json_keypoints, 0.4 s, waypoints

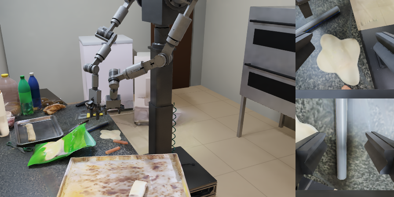R 505 -135 88, 10 6 -99, 44 -90 -1, 53. L 415 26 170, -12 -64 -76, -98 19 0, 74. Base. Camera 860 1678 890, -37 -86 -34, -92 39 0
{"right": {"points": [493.2, -141.5, 207.5, 488.9, -102.1, 88.6, 520.7, -167.3, 88.0]}, "left": {"points": [429.6, 102.3, 261.3, 368.8, 35.0, 169.6, 461.2, 16.9, 170.0]}, "base": [0.0, 0.0, 0.000]}

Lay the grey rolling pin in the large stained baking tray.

{"right": {"points": [501.8, -131.1, 194.8, 483.2, -96.4, 75.5, 515.5, -163.5, 74.2]}, "left": {"points": [429.2, 102.8, 249.5, 368.1, 36.1, 157.6, 460.5, 18.1, 157.4]}, "base": [0.0, 0.0, 0.002]}
